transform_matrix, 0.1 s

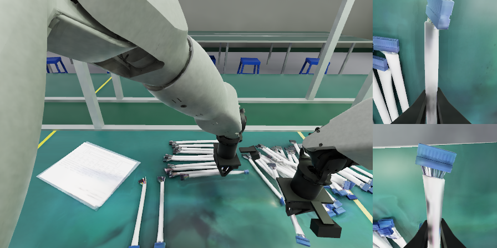R 433 -220 78, 1 0 -100, 5 100 0, 13. L 595 -71 45, 1 0 -100, -100 -6 -1, 11. Base. Camera 151 58 532, 84 0 -54, 0 -100 0
right matrix: -0.999 0.053 0.008 0.433 0.053 0.999 0.001 -0.220 -0.008 0.002 -1.000 0.078; gripper: 0.013
left matrix: 0.058 -0.998 0.007 0.595 -0.998 -0.058 0.005 -0.071 -0.004 -0.008 -1.000 0.045; gripper: 0.011
base: 0.000 0.000 0.000

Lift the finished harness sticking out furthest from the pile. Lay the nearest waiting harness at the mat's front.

right matrix: -0.999 0.053 0.012 0.434 0.053 0.999 0.002 -0.220 -0.012 0.002 -1.000 0.080; gripper: 0.000
left matrix: 0.051 -0.998 0.020 0.597 -0.999 -0.051 0.001 -0.072 0.000 -0.020 -1.000 0.058; gripper: 0.000
